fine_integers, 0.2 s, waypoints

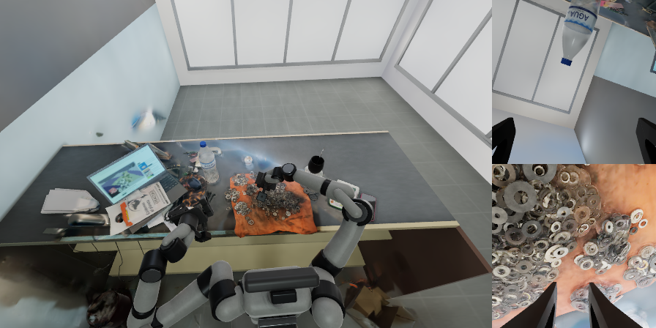R 488 -25 79, 23 19 -95, 34 90 27, 23. L 280 253 332, 94 0 -35, -12 94 -33, 89. Camera -95 74 950, 65 -2 -76, -7 -100 -3
48767,-2487,7900,5610,28704,3482,2345,27990,25275,33220,-3486,19034,-2399,8935

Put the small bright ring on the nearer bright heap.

42245,-3331,8625,3945,30169,1636,2301,27990,25275,33220,-3486,19034,-2399,8935
